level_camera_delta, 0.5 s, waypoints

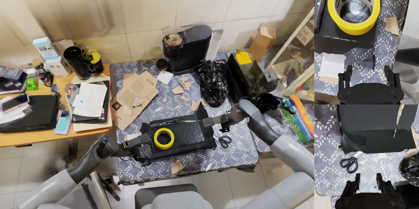R 318 1074 389, -9 99 12, -20 -14 97, 35. L -98 1094 253, 48 87 14, 37 -5 -93, 71. Camera 1250, -2 90 44, 100 2 0

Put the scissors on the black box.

R575589493487542520491 L606534419501522477502
